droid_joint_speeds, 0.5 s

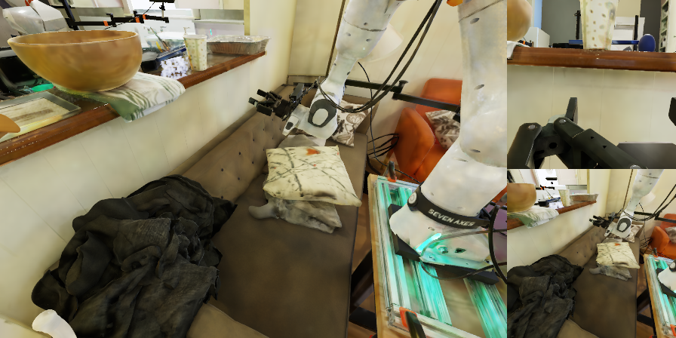R joints -32 32 -7 -131 143 84 11, 611 -288 520, 96 2 28, 0 -100 6, 88. Camera 310 481 802, 28 -73 -63, -93 -37 2

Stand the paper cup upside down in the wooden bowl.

[0.00, 0.13, 0.12, 0.14, 0.15, -0.08, -0.01, 0.00]
